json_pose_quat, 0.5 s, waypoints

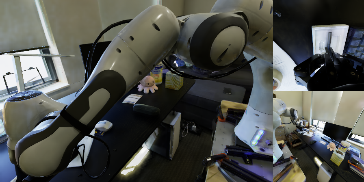R 580 574 31, 12 21 -97, -19 96 19, 7. Camera 154 598 499, 51 -74 -44, -84 -54 -5
{"arm": {"position": [0.580, 0.574, 0.031], "rotation": [0.069, -0.091, 0.988, 0.102], "gripper": 0.007}}

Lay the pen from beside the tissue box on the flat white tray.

{"arm": {"position": [0.585, 0.578, 0.030], "rotation": [0.081, -0.091, 0.986, 0.111], "gripper": 0.022}}
